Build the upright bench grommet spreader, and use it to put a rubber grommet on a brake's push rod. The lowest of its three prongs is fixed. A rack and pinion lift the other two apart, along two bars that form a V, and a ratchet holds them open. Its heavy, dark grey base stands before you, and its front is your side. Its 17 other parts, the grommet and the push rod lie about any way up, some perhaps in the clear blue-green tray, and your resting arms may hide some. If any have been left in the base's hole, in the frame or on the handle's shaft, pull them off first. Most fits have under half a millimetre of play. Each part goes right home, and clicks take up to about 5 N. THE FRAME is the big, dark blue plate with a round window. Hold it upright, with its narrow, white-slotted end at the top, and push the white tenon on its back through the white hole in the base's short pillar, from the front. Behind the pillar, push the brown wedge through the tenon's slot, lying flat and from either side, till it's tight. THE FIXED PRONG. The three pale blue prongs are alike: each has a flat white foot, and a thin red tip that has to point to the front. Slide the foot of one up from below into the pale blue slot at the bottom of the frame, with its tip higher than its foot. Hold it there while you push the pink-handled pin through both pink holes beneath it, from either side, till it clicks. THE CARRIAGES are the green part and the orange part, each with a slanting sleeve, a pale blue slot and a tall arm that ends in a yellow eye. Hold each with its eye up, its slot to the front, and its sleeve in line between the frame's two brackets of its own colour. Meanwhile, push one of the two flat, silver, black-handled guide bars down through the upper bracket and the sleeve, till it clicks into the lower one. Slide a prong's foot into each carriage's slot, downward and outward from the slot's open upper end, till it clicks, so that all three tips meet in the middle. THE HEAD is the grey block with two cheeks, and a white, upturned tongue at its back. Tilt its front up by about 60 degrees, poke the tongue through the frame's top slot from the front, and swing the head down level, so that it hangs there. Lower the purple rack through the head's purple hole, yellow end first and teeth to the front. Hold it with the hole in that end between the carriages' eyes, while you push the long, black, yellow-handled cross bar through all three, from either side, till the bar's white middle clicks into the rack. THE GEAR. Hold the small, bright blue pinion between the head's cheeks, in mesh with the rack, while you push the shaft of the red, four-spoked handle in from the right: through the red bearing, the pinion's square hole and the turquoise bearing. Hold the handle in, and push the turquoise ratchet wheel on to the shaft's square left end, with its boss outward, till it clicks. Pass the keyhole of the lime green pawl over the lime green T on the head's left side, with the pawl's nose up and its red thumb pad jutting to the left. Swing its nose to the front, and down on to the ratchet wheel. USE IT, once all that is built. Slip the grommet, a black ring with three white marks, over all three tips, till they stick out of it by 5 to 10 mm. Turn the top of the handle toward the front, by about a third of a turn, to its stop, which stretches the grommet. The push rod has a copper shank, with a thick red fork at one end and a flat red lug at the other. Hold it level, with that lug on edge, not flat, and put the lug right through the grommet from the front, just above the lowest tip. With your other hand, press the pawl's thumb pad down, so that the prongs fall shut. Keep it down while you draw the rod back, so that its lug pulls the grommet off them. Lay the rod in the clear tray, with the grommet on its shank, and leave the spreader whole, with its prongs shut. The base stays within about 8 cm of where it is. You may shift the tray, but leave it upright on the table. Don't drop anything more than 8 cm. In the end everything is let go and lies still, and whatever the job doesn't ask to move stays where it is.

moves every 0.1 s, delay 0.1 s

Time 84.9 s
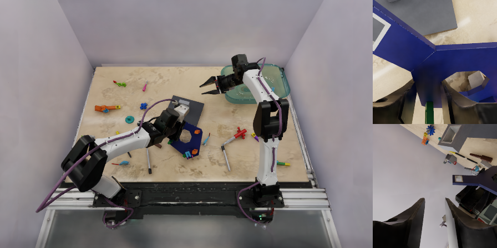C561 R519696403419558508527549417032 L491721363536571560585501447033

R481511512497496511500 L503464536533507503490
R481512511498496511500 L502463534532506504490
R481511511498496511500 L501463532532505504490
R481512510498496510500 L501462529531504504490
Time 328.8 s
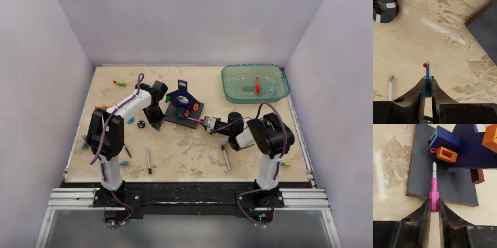C561 R518729380413522543528449582012 L466726368489599512589504545008

L499506503526498514493
L498504506528497513493
L500500507530497511493
L501498508532496509493
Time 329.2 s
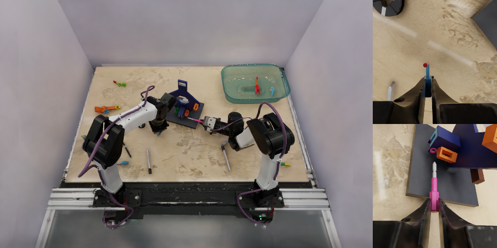C561 R518729380413522543528449582012 L467729364476593529589509544008

L500497508533496508493
L500503508529496505493
L500509510526496503493
L500512511519496501493
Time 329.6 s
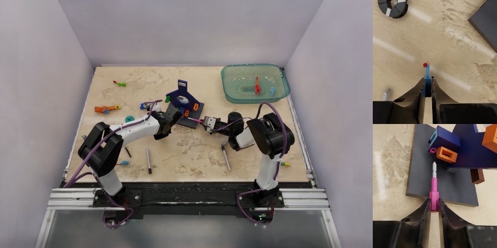C561 R518729380413522543528449582012 L467731363469581549589506546008

L500511511514497500493
L502506511511497500493
L501505508508498501493
L499506504506499502493
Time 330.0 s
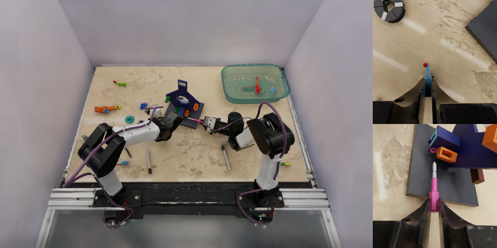C561 R518729380413522543528449582012 L467733365469576557588500548008

L498509501504499502493
L497510499503499503493
L497510499502499503493
L497509499502500503493
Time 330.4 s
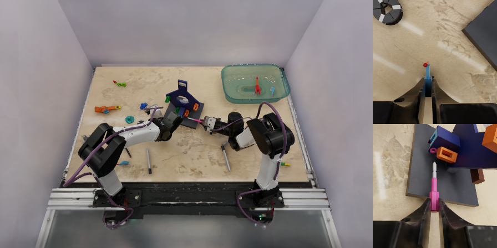C561 R518729380413522543528449582012 L468734366469575559587498549008

L497508499502500503493
L497507499502500503493
L496507498502500503493
L496506498502500503515
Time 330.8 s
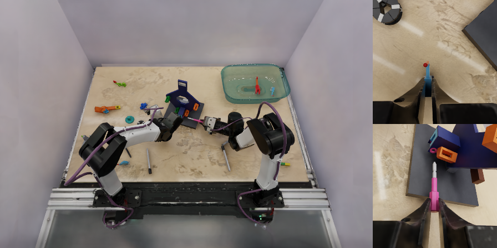C561 R518729380413522543528449582012 L468734366469574559587498549008

L498504499501500502515
L499501501501500501514
hold
hold
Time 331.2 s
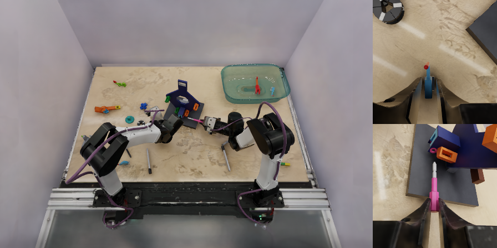C561 R518729380413522543528449582012 L467736365467573560587499549022

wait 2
L501496496
L503492493
L505489490
L505485488
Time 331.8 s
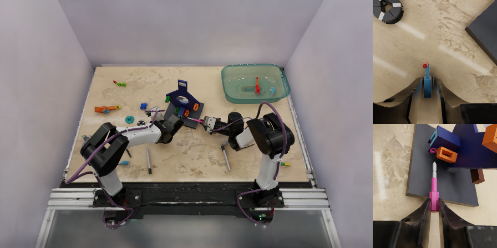C561 R518729380413522543528449582012 L467736365467573560588500548023

L505481488
L506476490
L507472493501498498500
L507469496501498497500
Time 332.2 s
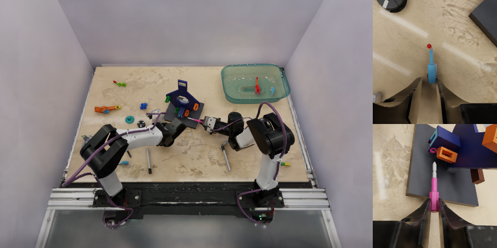C561 R518729380413522543528449582012 L468735360466573559588502547023

L510471501496499496500
L511473502490500495500
L513477506483502492500
L511485506476503491500
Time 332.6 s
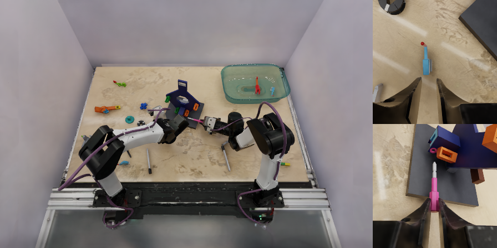C561 R518729380413522543528449582012 L472727361468575558588501548023

L504494504470503491508
L502498500467505491508
L501495495466506490511
L501490493467506488506
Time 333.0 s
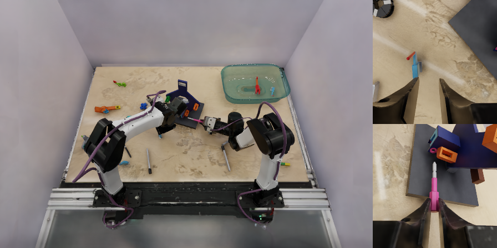C561 R518729380413522543528449582012 L473725367474587541587504548031

L498486491468505487509
L495485490469503486506
L492482488470502485500
L491480486470501484500
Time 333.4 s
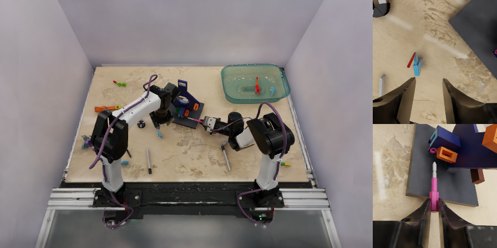C561 R518729380413522543528449582012 L472722370483597519588507547040

L490478485470500482500
L491476485470499481500
L492483483472498479500
L494490481473497478500
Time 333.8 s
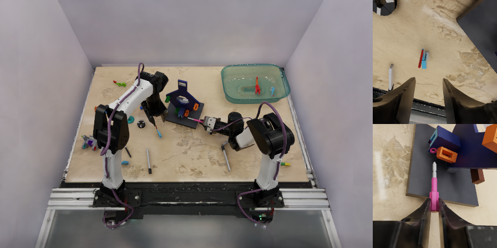C561 R518729380413522543528449582012 L467718372495600497587506548041

L499498479479499482500
L505500483485500486500
L509500487492501489500
L510500488494501491500
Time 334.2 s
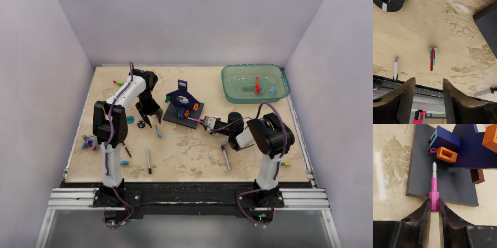C561 R518729380413522543528449582012 L464720370506598482586504551041

L508503489494500492500
L508503492496500493500
L508503493496500493500
L508502493496500493500
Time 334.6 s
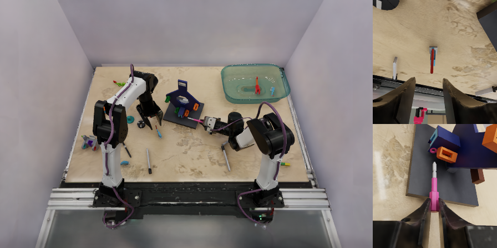C561 R518729380413522543528449582012 L464722368507598480586504550041

L508499493496500493500
L508498494496500493500
L507497493496500494500
L507496493496500494500
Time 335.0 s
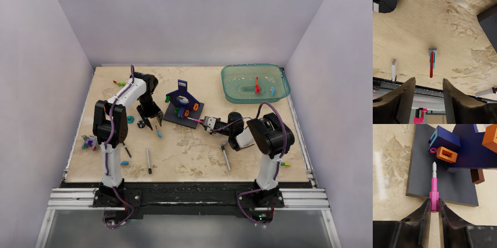C561 R518729380413522543528449582012 L464723368507598480586504550041

L507496492496500494500
L507496492496500494500
L506496493496500495500
L504496495497500496500
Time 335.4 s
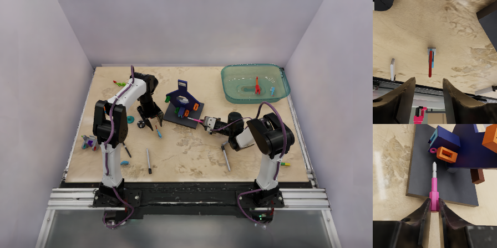C561 R518729380413522543528449582012 L465723368510597479587502550041

L502496496498500497500
L500497497
L499498498
L498498498
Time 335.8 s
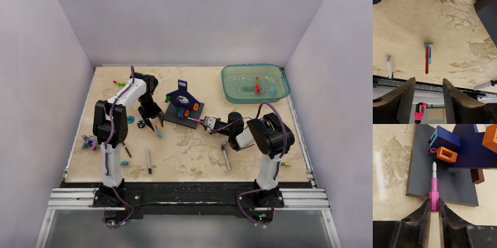C561 R518729380413522543528449582012 L467723367513596477587500550041

L498499499
hold
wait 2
L500507499
L501514499
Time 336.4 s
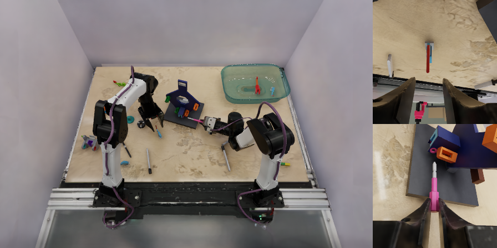C561 R518729380413522543528449582012 L467723366513596476587501549041

L502517499501501501500
L504516504503501500500
L504513507504501500500
L505513506504501500500
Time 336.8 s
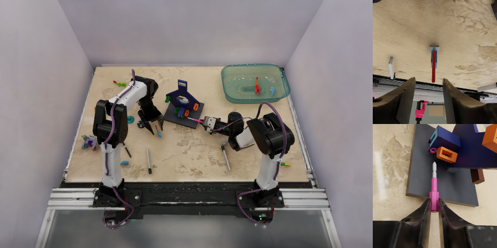C561 R518729380413522543528449582012 L466726364512596473587503549041

L505512505503501500493
L505512504503501500493
L505511504503501500491
L505512504503501500500
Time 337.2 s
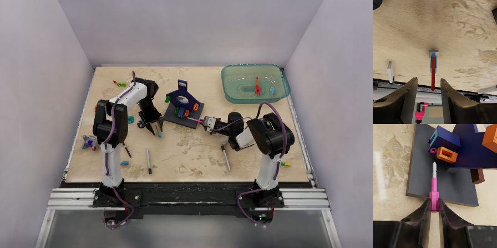C561 R518729380413522543528449582012 L466729364513596474587502549034

L506511504503501500500
L506511504503501500500
L506511504
L506511503
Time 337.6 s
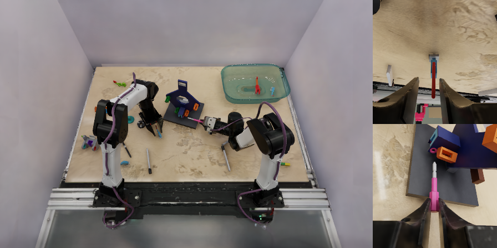C561 R518729380413522543528449582012 L466731363513596474587502549031

L506511503
L506511503
L506511503
L506510504
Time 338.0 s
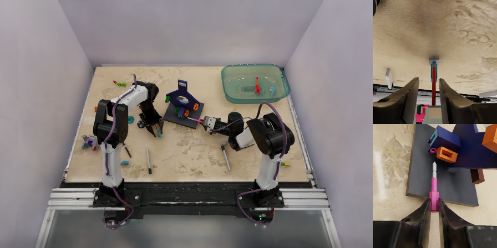C561 R518729380413522543528449582012 L466732363513596475587502549031

L506509504
L506507504
L506507504
L505507503
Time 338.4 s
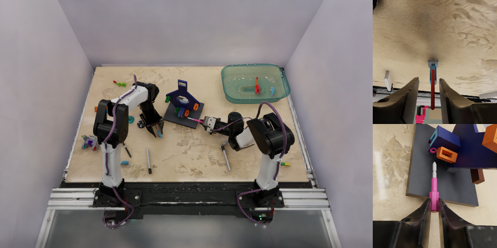C561 R518729380413522543528449582012 L467733363513596475587501549031

L505507503
L504506502
L502505502
L501503501
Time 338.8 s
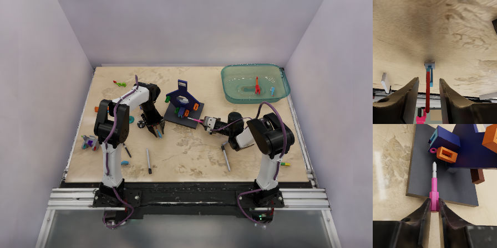C561 R518729380413522543528449582012 L468734364513596476588500548031

hold
hold
hold
hold
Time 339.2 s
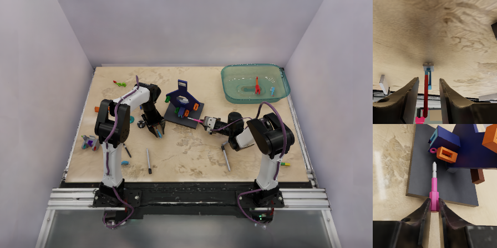C561 R518729380413522543528449582012 L468735364513596476588500548031

L500499500500500500470
L499499500500500500470
L499499500500500500481
L499500500500500501493
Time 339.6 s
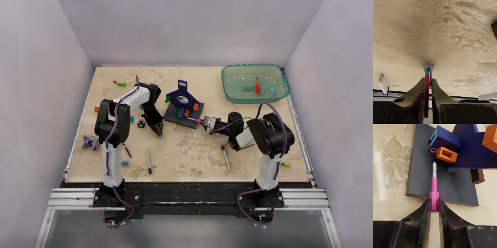C561 R518729380413522543528449582012 L468735364513596476587500549008

L499500500500500501493
L499500500500500501493
L499494500
L499489500
L499483500
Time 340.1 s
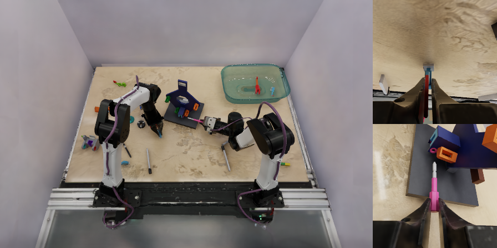C561 R518729380413522543528449582012 L468735364513596476587501549008

L500478500
L501479502
L501482503
L501485503
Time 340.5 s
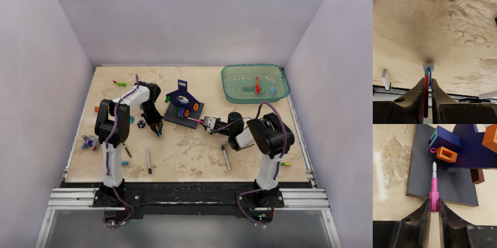C561 R518729380413522543528449582012 L468733363512596474587502549008

L501486503
L501487504503500499493
L502487505503500499493
L502488504503500499493
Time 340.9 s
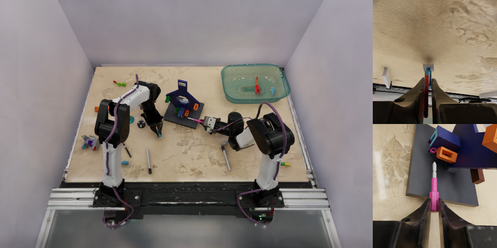C561 R518729380413522543528449582012 L468732363512596474587503549008

L501489503
L500492501
L500495500
hold
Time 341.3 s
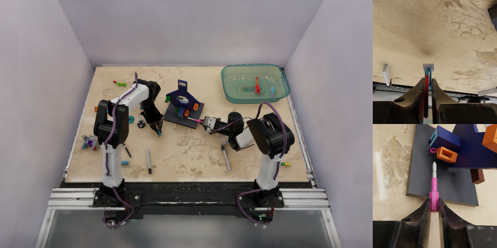C561 R518729380413522543528449582012 L468729364512596476587501549008

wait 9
L501494501503502500493
L501487502505504500493
L502486504512508501493
L503487506518512502493
